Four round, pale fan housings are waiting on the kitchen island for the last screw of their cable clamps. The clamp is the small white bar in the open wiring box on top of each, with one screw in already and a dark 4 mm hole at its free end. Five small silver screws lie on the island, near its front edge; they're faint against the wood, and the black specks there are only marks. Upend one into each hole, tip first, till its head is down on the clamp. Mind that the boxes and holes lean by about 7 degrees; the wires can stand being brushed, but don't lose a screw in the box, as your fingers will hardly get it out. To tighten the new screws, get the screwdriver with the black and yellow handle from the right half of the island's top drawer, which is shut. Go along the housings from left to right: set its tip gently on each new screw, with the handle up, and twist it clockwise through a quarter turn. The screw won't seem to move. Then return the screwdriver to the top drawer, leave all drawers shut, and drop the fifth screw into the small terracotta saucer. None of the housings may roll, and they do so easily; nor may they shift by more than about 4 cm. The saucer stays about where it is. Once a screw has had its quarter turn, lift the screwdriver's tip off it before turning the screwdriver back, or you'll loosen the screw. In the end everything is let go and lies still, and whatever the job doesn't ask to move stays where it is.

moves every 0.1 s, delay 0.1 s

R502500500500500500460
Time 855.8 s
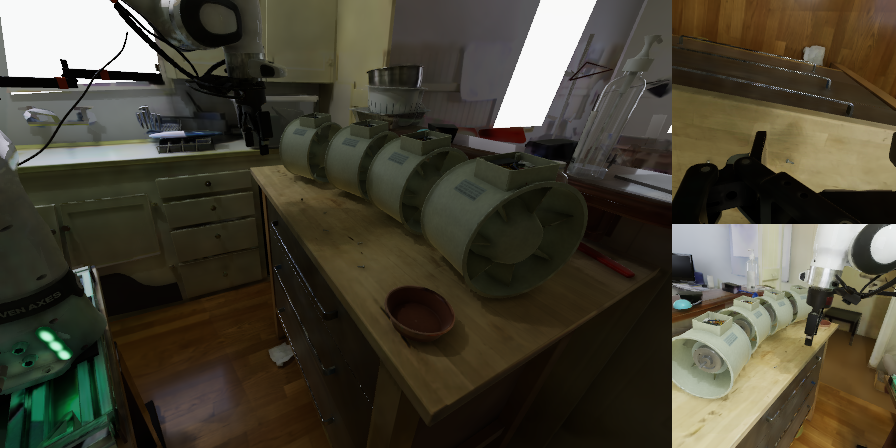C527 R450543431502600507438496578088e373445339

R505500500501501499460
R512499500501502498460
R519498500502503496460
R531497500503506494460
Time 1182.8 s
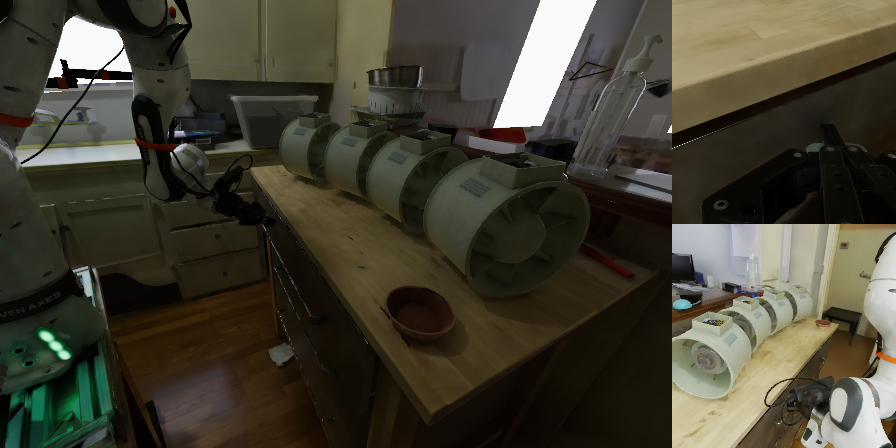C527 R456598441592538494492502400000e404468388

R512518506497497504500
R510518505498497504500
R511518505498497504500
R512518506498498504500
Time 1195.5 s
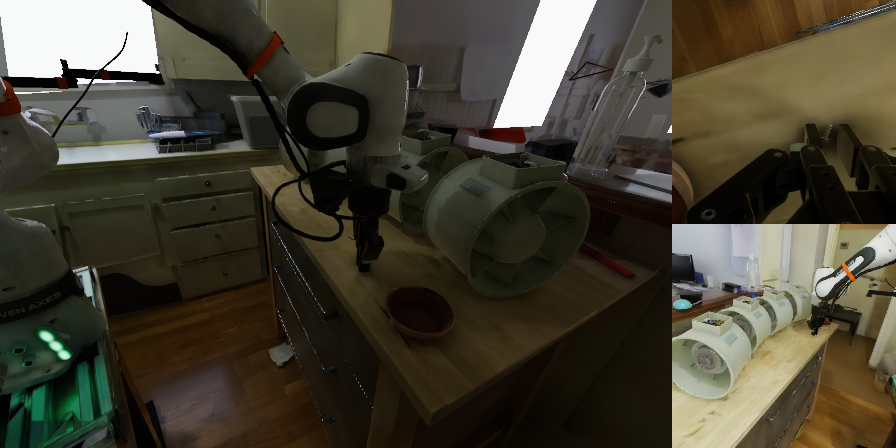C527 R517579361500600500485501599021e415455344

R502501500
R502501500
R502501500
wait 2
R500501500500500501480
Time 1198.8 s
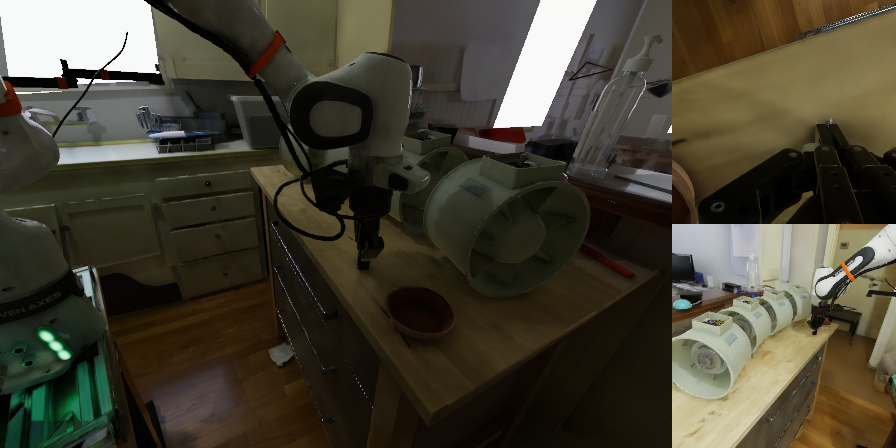C527 R516579360498600499485500599005e415455343

R516463482501503497495
R523458475501505496495
R528463467501506496496
R531470463501507497495
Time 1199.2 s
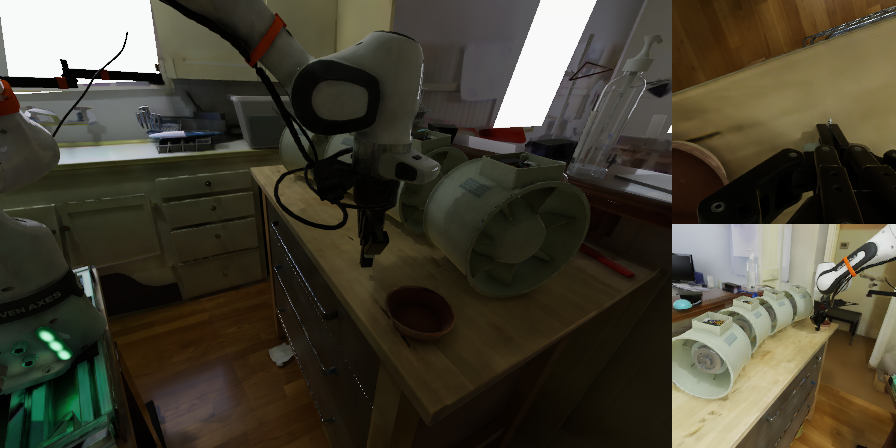C527 R518573354497600499489501599005e413454342

R530479469502506497495
R532485469502506497495
R535489469501507497495
R534491472501506498495
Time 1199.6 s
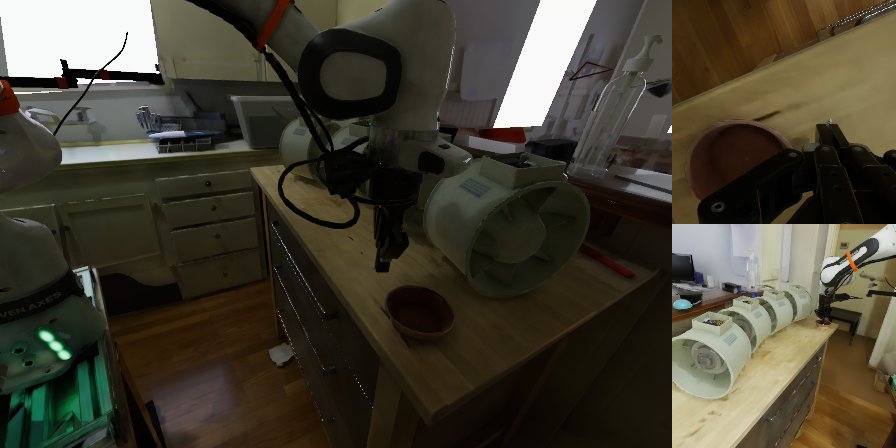C527 R523568342498600499496501600005e414454340

R535494472501506498496
R534497474501506497496
R531498479501505497495
R528501484501503497495
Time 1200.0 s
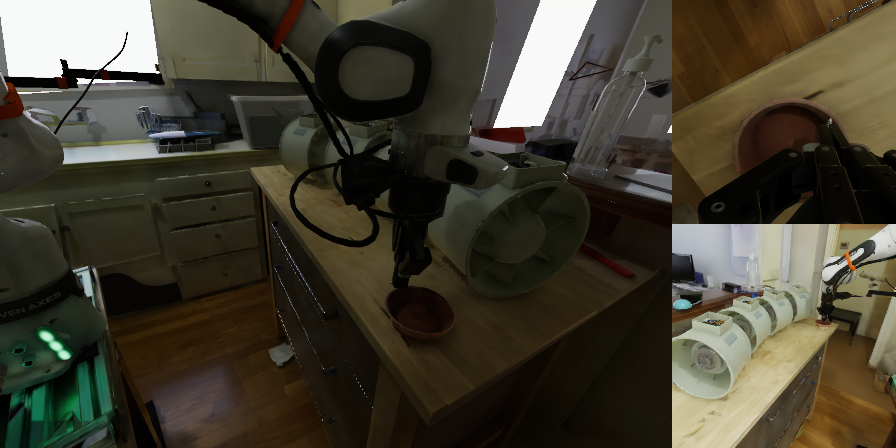C527 R528568332498600499502501600005e418457338

R525503489501502497496
R523504492501502497495
R521502495501501497495
R520501497501501497495
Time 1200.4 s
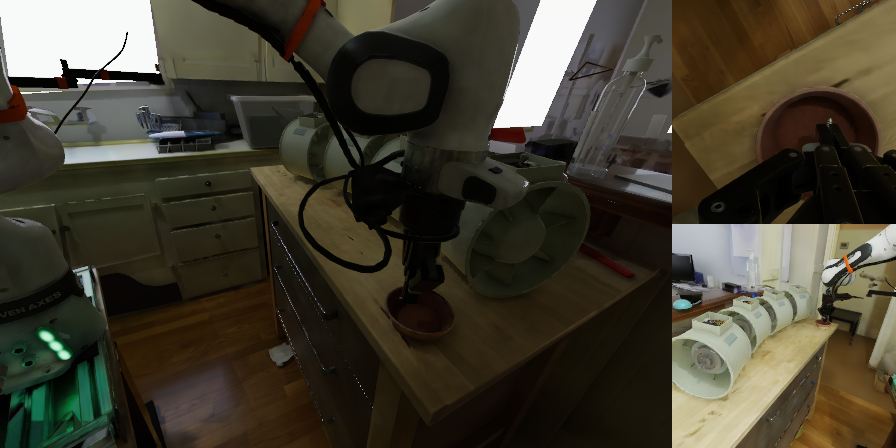C527 R531571328497600499505501600005e422459337

R520501499501500496496
R519501499501500496496
R519502499501500496496
R519501499501500495496
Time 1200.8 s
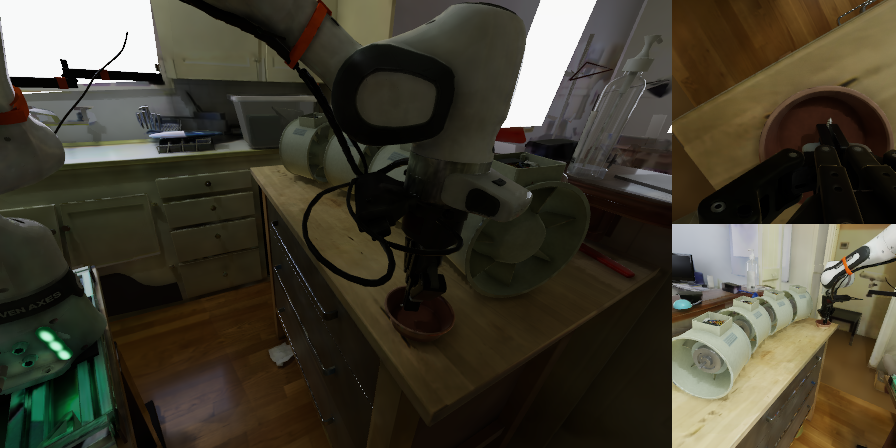C527 R531573327496600499505501600005e424460336

R520501499501500495496
R520499500501500494496
R520497500501500494496
R520495501501500494495
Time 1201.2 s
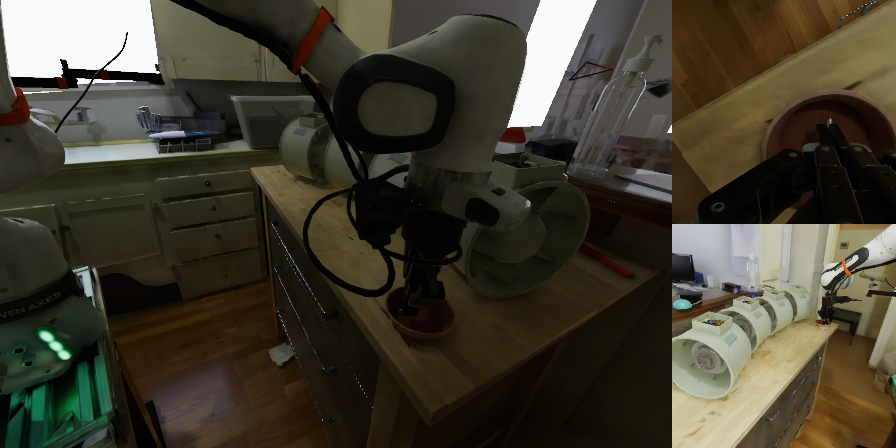C527 R531575327495600499506501600005e425461336

R520494501501500494495
R520494501501500494496
R520494500500500494496
R516495500500500495496
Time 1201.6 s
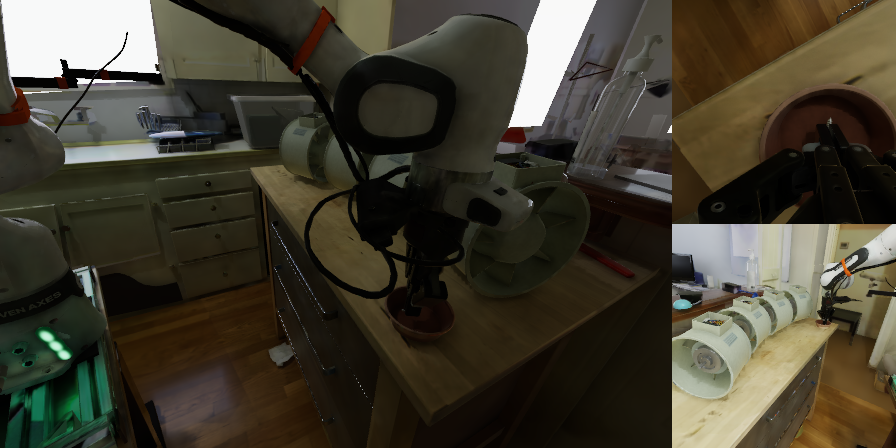C527 R532575327497600500506501600005e425461336

R511497500
R506499501
R502500501
hold
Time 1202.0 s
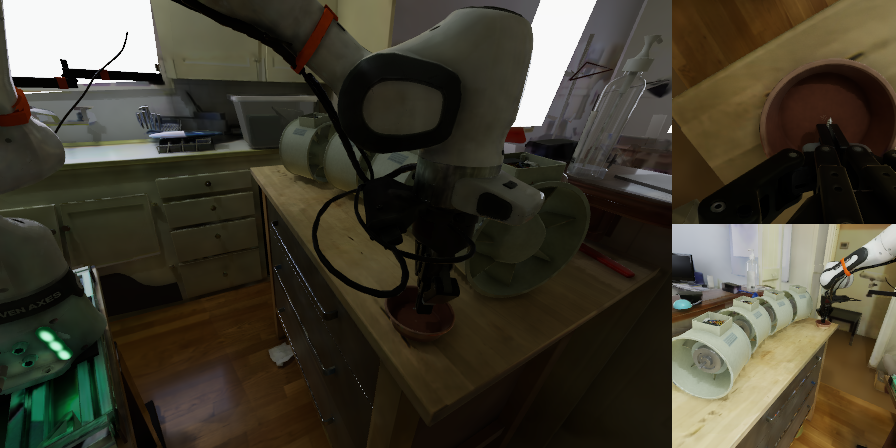C527 R536573327500600499506501600005e425461336

hold
hold
hold
hold
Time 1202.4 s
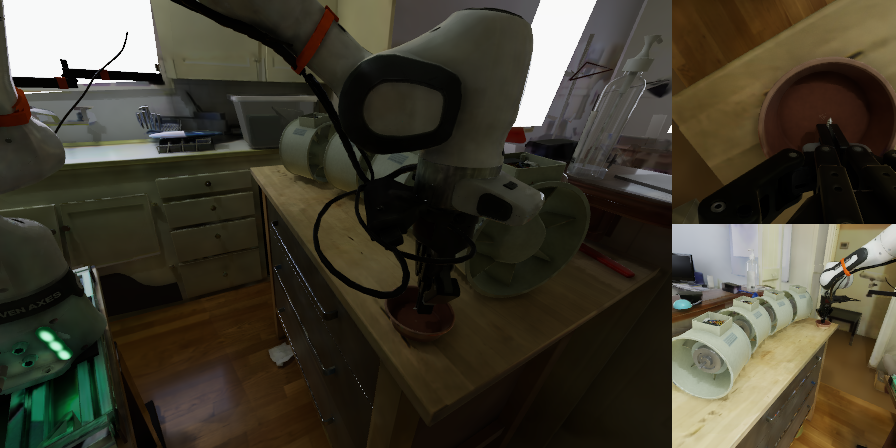C527 R536574327500600500506500600005e426461336

hold
R499500500500500500516
R499500500500500500516
R499500500500500500515
R499500500500500500506
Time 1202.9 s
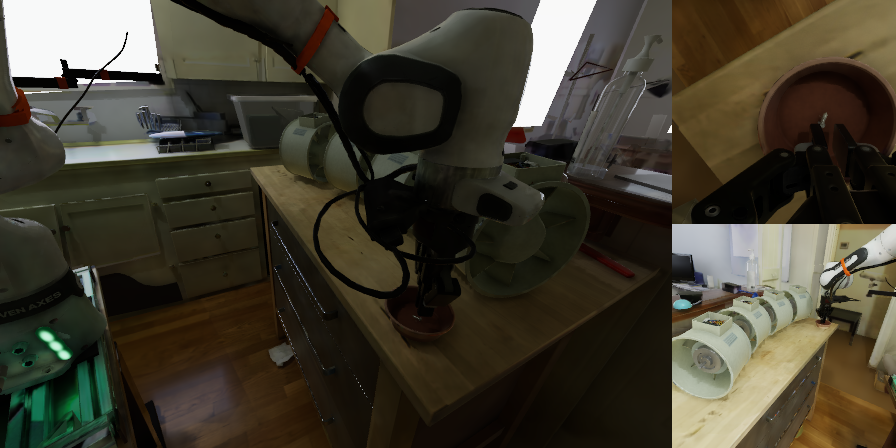C527 R536574327500600500506500600018e426461336

hold
hold
hold
hold
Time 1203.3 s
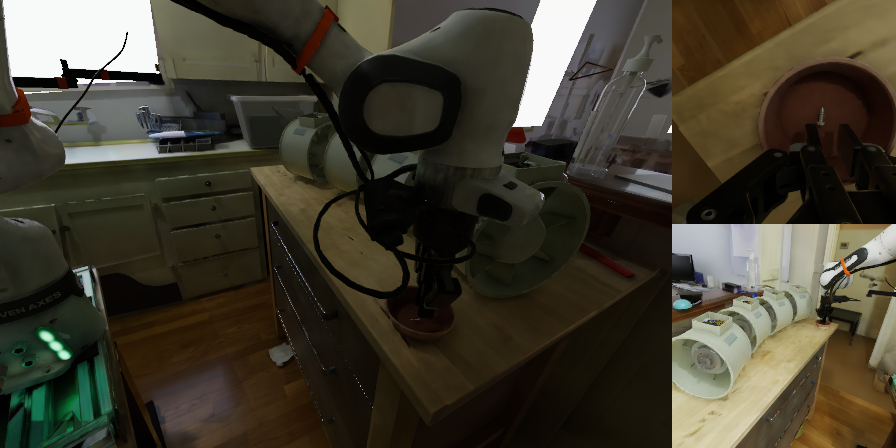C527 R536574327500600500506500600021e425461336

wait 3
R498492500
R497485500
R495470500
R492456500
R484441500
R477431500
